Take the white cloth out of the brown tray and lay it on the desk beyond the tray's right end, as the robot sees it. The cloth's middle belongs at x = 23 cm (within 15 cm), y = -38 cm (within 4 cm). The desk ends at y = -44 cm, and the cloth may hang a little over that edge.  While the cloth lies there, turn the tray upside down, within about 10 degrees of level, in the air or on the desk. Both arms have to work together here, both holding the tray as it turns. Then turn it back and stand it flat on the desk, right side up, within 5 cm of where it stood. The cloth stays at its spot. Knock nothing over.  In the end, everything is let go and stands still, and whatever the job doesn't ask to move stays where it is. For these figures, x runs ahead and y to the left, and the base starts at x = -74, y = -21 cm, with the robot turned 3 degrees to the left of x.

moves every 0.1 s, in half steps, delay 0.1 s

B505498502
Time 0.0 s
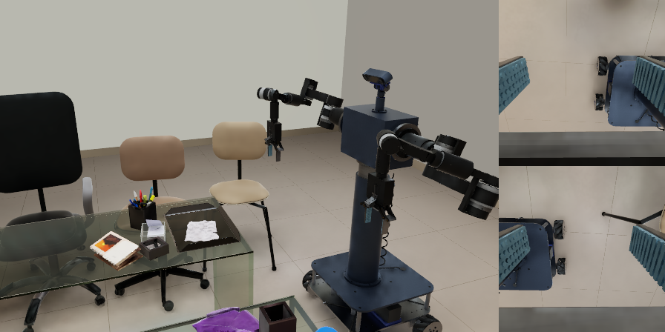C520 R533698808501600501460500592086 L615696607500600500460500592087 E500534

B510497503
B514495504
B517494505
B518493505
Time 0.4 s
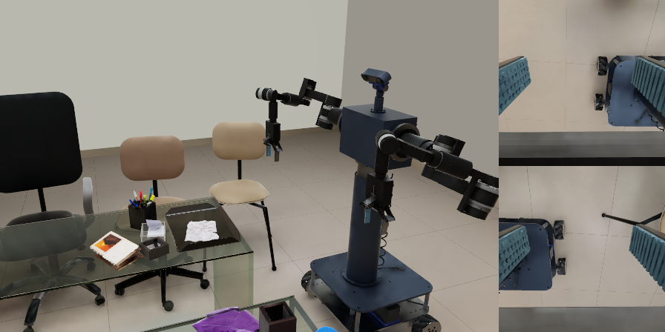C520 R531698807501600501459500591086 L613696606500600501460500592086 E500534

B518493505
B518493505
B518493505
B517493506
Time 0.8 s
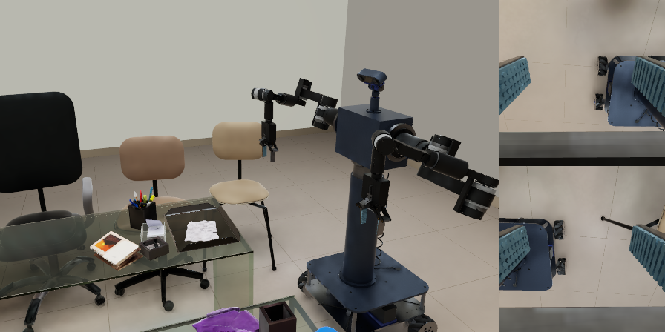C520 R525698805501600501459500591086 L610696605500600501459500591086 E500534

B517493506
B517493506
B518493506
B518493505
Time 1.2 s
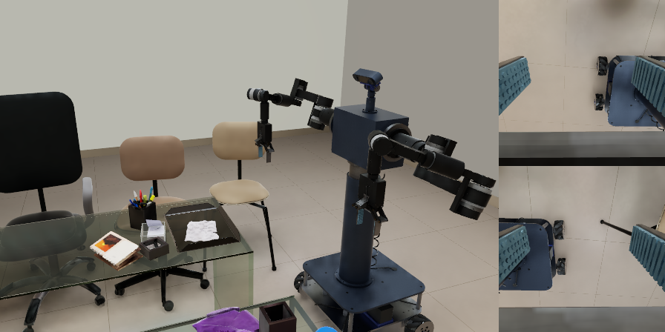C520 R519698804501600501458500591086 L606696605500600501458500591086 E500534

B518493505
B518493505
B517493505
B517493506
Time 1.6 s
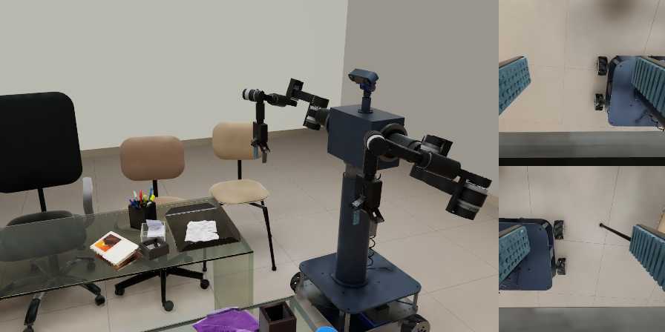C520 R514698802501600501457500590086 L603696604500600501457500590086 E500534

B517493506
B518493505
B518493505
B518493506
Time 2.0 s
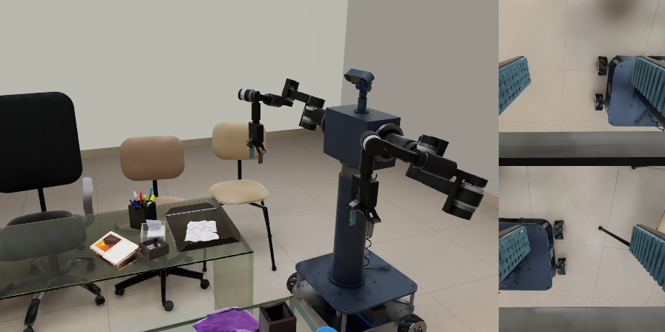C520 R508698800501600501456500590086 L599696603500600501456500590086 E500534

B518493506
B518493506
B517493505
B517493505
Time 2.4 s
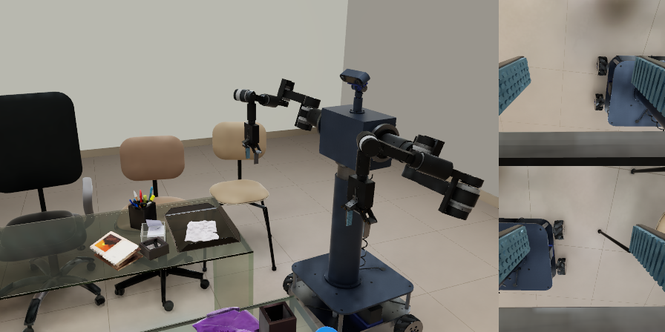C520 R503698798501600501455500589086 L596696602500600501455500589086 E500534

B517493505
B518493505
B518493506
B518493506
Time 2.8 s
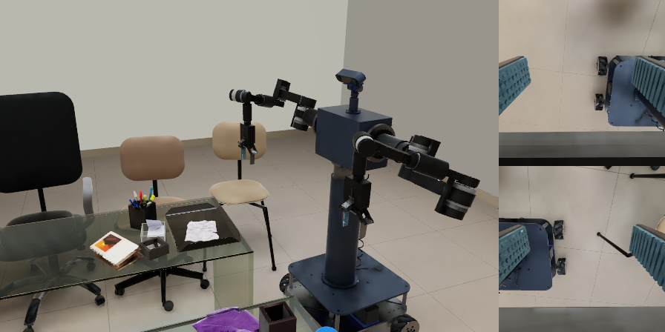C520 R497698796501600501454500589086 L592696601500600501454500589086 E500534

B518493505
B517493506
B517493506
B517493505
